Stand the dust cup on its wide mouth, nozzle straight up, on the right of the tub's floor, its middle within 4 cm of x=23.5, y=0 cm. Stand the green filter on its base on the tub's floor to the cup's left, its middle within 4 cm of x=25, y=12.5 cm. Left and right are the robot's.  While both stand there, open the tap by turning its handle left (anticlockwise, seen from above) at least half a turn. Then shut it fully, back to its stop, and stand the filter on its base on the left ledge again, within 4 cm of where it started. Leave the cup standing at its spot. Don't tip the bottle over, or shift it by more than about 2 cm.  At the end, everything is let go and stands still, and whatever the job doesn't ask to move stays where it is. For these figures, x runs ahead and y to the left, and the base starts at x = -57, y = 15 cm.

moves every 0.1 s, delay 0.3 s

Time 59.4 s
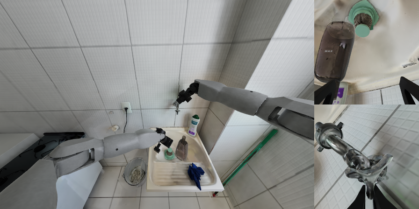C533 R546602420466582546442443558009e625561305 L515672368526590536420499560084e411597294 E500531

R504500493495516509492
R504500493495517509492e506514494
R503500493494516510492e505515494
R503500492494516511493
R503503492494516510493
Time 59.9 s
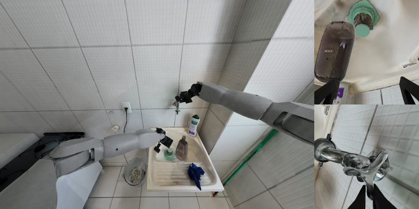C533 R547603418467579551473440575009e629566302 L515672368526590536420499560084e411597294 E500531

R502501492494516510493
R501501492494516510493
R501501492494516510493
R500501492494516511493
R500501492495515511493
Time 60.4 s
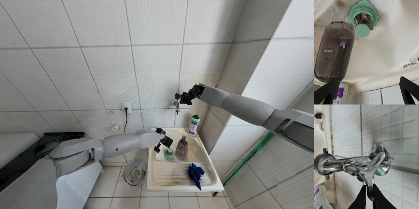C533 R548604415467577555509445583008e631573300 L515672368526590536420499560084e411597294 E500531

R499501492495515511493
R499500492494515512493
R498500492494515512493
R497500493494515512493
R497499493494515512493
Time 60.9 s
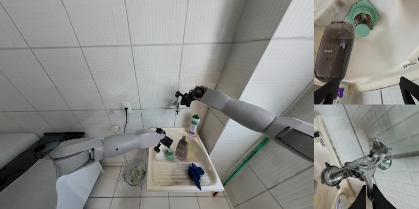C533 R547604413468574559543456579008e631581297 L515672368526590536420499560084e411597294 E500531

R497499493494515512494
R497492495495516513494e513471500
R497493495495518515494e507485499
R495495494494519516494e502500498
R494497494494518516494
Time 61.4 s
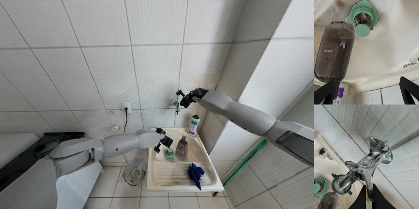C533 R546605411469573561569473567007e631584296 L515672368526590536420499560084e411597294 E500531

R494497495494517516494
R493497496495515515494e497509499
R493498497495514514494e501497500
R493491500497513514494
R493493500497513513494
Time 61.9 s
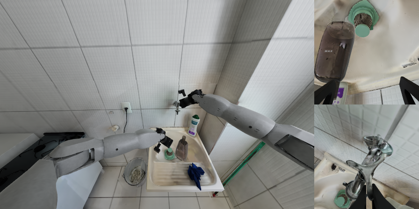C533 R544605409471571564591499542007e631588295 L515672368526590536420499560084e411597294 E500531

R493493501497513514494
R493497501497513513494e499498502
R492497501497513514494e499496502
R494491504498513514494
R493492504498513514494
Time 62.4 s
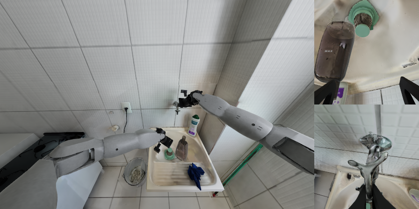C533 R542605409472569566596524516008e629591295 L515672368526590536420499560084e411597294 E500531

R492493505499513515493
R492496505498513515493
R493497506498513515493
R494496507499513515493
R494496508499513515493
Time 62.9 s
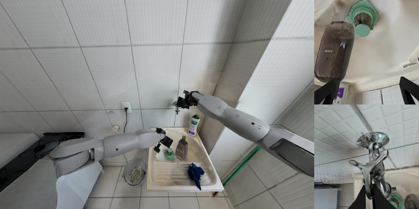C533 R540604408473568568588546489008e627594295 L515672368526590536420499560084e411597294 E500531

R495496509500513515493
R496497509500513515492
R497497509500514515492
R498497510500514514492
R499498510500514514492
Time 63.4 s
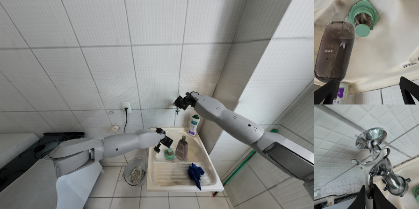C533 R537604409473565571568565466009e622600295 L515672368526590536420499560084e411597294 E500531

R500498510500514514492e481521497
R502499510500514514492e478524496
R502499508501508508492
R504501506501503501492
R506500506
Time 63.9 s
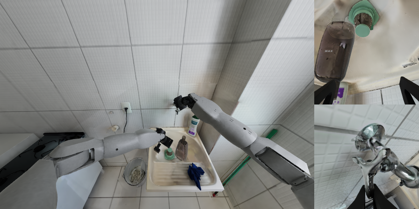C533 R534603411473561575536578450009e616607294 L515672368526590536420499560084e411597294 E500531

R507500506
R507500506
R507500506
R506500506
R506500506
R506500505
R505500505
R506500506
R506500506
R506500506
R506499506501502500492
R506499507
R506500508501503501492
R506500508501504502492
R505500508501504502492
R506499508501504502492
R506499508502503501492e493505499
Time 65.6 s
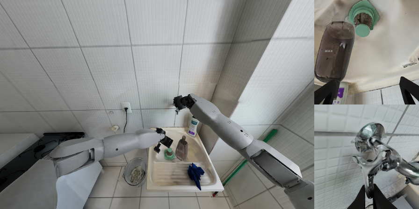C533 R534602412474560576530580447010e612611293 L515672368526590536420499560084e411597294 E500531

R506499507e494505499
R507498507502502499522
R507500507501502498522
R507500506501501498518
R504496502
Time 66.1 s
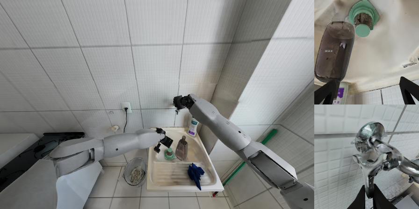C533 R534602412474559577526581447012e610613293 L515672368526590536420499560084e411597294 E500531

R502498500
hold
hold
hold
hold
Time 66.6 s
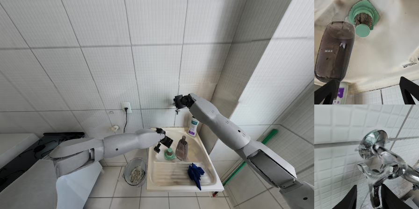C533 R536601414476558578525581447030e611612293 L515672368526590536420499560084e411598294 E500531

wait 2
R501497498 L502506500
R501496495500499499500 L503512499
R503492491500498498500 L506525497501500500500
R504489488 L508534494502501501500
R506486492501499499500 L507532492
R506486491501498498500 L509531494500501501500e513522493
R505488488500498497500 L509532500e516525492
R505488489 L507528500501499501500
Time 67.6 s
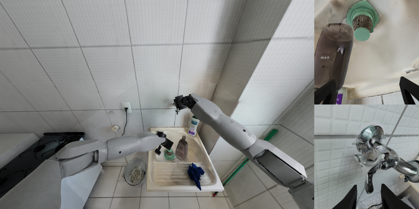C533 R536599409475558577530580449030e618607293 L517685367525589537420497561084e415603293 E500531

R507485492501499499500 L508531499
R505488491500498499500 L508529503
R503492490 L507522507
R502495494 L506515505e516510493
R501497496499499499500 L507512504e513514492
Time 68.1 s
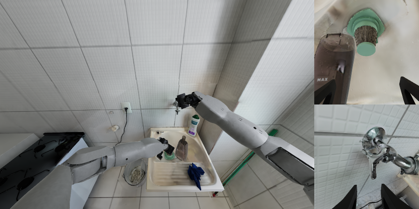C533 R538594405475558577533580451030e624602292 L519698369524589539420496560084e421610291 E500531

R500499497 L505515502
R500498498 L503516497
R500498499 L504511499
R499498499 L504506501
R499498499 L503506501e506508495
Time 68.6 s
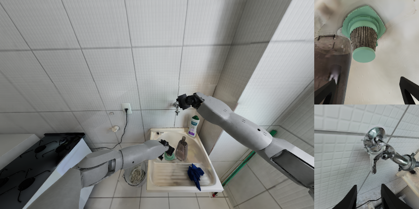C532 R540593400477558578533580450030e623600286 L521705370525589538422495562084e425614291 E500531

L503506501e506508494
L502509499
L502509498
L502504498
L502500499
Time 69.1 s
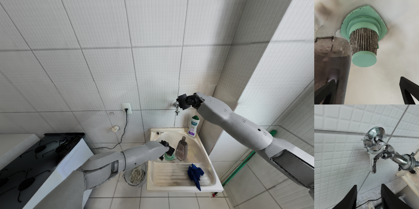C532 R539592400477558578533580450030e623600286 L522708371525589539421495562084e428617290 E500531

hold
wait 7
R500499500500500500500 L502504503
L504510505
L507518507501501500500
L509523507
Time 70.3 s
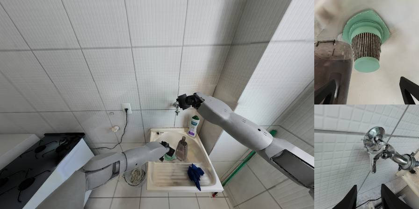C532 R539592400477558578533580450030e623600286 L522710371525589538422495562084e431618289 E500531

L506515504e517510495
L506512504501500501500e516510494
L507514503
L502514504
L504507504
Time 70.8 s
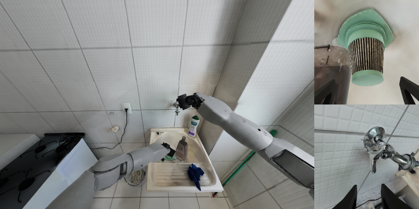C532 R539592400477558578533580450030e623600286 L525718374526588539422495563084e438621289 E500531

L504506504
L502507504
L502507503
L502505502e508505495
L502504502e509505495
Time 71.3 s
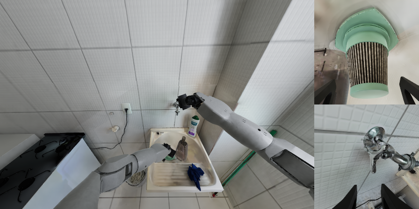C532 R539592400477558578533580450030e623600286 L526724377524589539422494562084e444623288 E500531

L502507500
L501507501
L501503501
hold
hold
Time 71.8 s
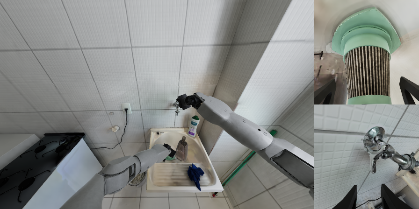C532 R539592400477558578533580450030e623600286 L527727378524589539422494562084e448625287 E500531

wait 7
L500498501
hold
hold
hold
hold
L500499500500500500492
L500499500500500500492
L500498500500500500485
L500498500500500500485
L500499500500500500485
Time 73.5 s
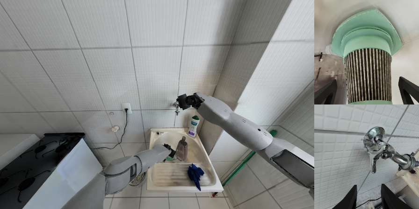C532 R539592400477558578533580450030e623600286 L527727378524589539422494562076e449625287 E500531

L500499500500500500485
L500499500500500500485
L500498500500500500485
L500498500500500500492
L500499500500500500492
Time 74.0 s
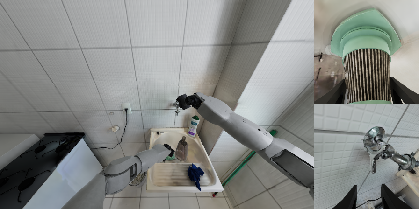C532 R539592400477558578533580450030e623600286 L527727378524589539422494562057e449625287 E500531

L500499500500500500492
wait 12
L500495500
L500492500
L499481500
L496472501
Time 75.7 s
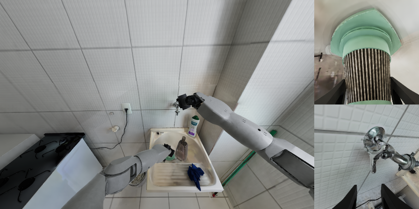C532 R539592400477558578533580450030e623600286 L528727378525589539422494563057e448625288 E500531

L492458504
L491448508
L490443508
L489442508500499501490
L485444508499499504490
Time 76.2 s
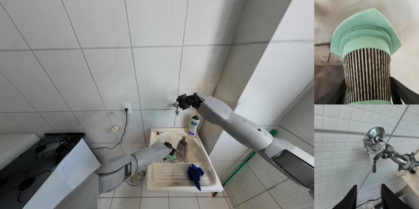C532 R539592400477558578533580450030e623600286 L528713376525589539423494564057e440621289 E500531

L483445510499500505490e477467517
L480446512500500506490e478461520
L476443516501500508490
L471452520501499506490
L468465519500499503490e479462513
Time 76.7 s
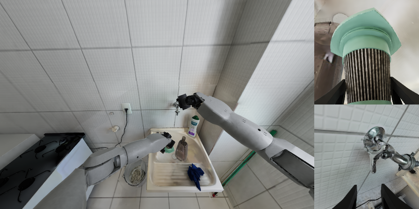C532 R539592400477558578533580450030e623600286 L522689378518591536424490564057e429611294 E500531

R500498500 L462483517e478463511
L457492517e477468506
L464489521
L467490520
L471494515
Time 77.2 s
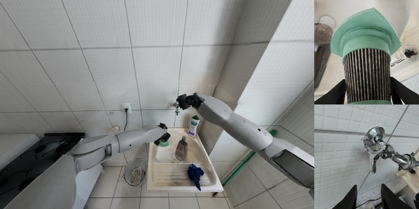C532 R539592400477558578533580450030e623600286 L508677384513593534425487564057e420597300 E500531

L474497512
L483498508
L485500508
L487502507
L489502506
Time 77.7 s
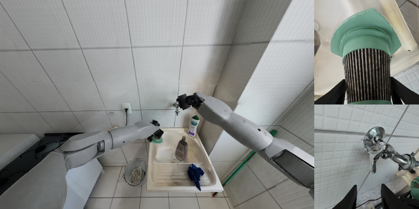C532 R539592400477558578533580450030e623600286 L496675391512592536424486563057e415592300 E500531

L493503505
L496504504
L498504502
L498505501
L500505501
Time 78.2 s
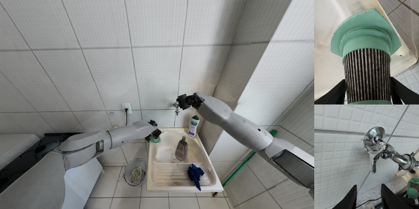C532 R539592400477558578533580450030e623600286 L492677394512592537423485563057e414592299 E500531

L500507501
L500506500
L500504500
hold
Le501504498
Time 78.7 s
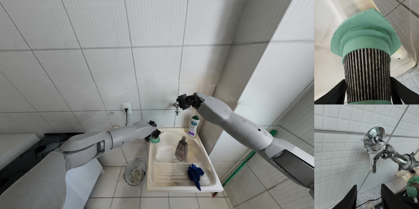C532 R539592400477558578533580450030e623600286 L491680394512592537423485562057e415593299 E500531

Le500504498
hold
hold
L499498501
L499499501
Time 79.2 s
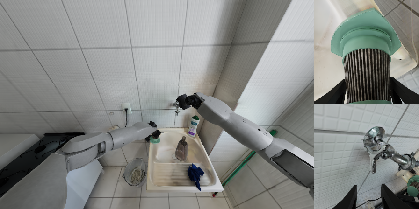C532 R539592400477558578533580450030e623600286 L492681394512592537423485563057e415594299 E500531

hold
hold
hold
hold
hold
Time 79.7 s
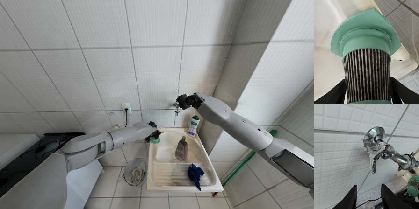C532 R539593400477558578533580450030e623600286 L491681395512592537423485562057e415594299 E500531

hold
L500499499500500500529
L500499499500500500529
L501499500500500500520
L501498500
L500497500
L501497500
L501498500
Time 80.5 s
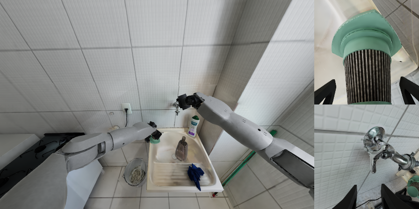C532 R539593400477558578533580450030e623600286 L491681394512592537423485562084e415594299 E500531

L500493498
L499488496
L497477492
L492470490
L491462489
L491460489
L492463487
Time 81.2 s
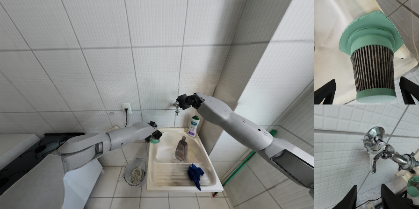C532 R539593400477558578533580450030e623600286 L492675390512592536424485563084e411592298 E500531

L492466488e480474497
L493474491e485473500
L494476497
L498484502
L498496500
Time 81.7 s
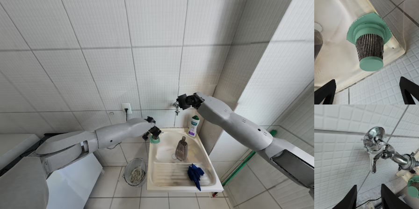C532 R539593400477558578533580450030e623600286 L489659383512593535424486563084e402585295 E500531

hold
hold
hold
hold
hold
hold
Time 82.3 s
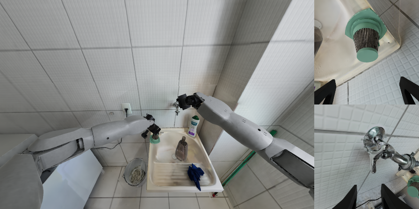C532 R539592400477558578533580450030e623600286 L488655385512592537424485563084e400581296 E500531

hold
hold
hold
hold
hold
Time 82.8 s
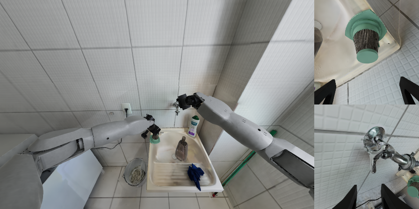C532 R539592400477558578533580450030e623600286 L488655385512592537424485563084e400581295 E500531

hold
hold
hold
hold
hold
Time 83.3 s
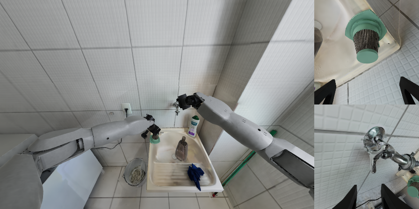C532 R539592400477558578533580450030e623600286 L488655385512592537424485563084e400581295 E500531

hold
hold
hold
hold
hold
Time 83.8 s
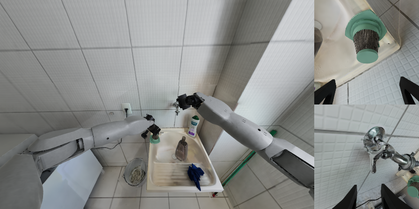C532 R539592400477558578533580450030e623600286 L488655384512592537424485563084e400581295 E500531

done
